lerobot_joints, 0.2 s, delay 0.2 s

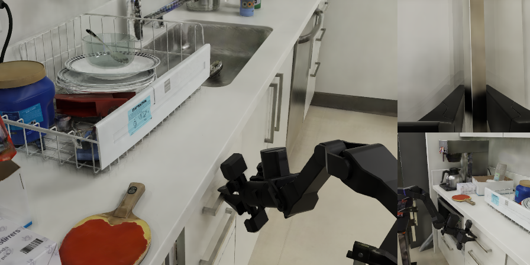R joints -33 174 114 35 -24 71, 591 -306 -117, 91 -12 -39, -40 -10 -91, 12. Camera 60 541 571, 51 -72 -46, -81 -58 0
{"j1.pos": -33.5, "j2.pos": 174.5, "j3.pos": 114.3, "j4.pos": 35.1, "j5.pos": -23.7, "j6.pos": 70.7, "grip.pos": 14}

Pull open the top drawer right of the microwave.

{"j1.pos": -35.7, "j2.pos": 168.9, "j3.pos": 105.4, "j4.pos": 33.6, "j5.pos": -23.8, "j6.pos": 68.3, "grip.pos": 0}
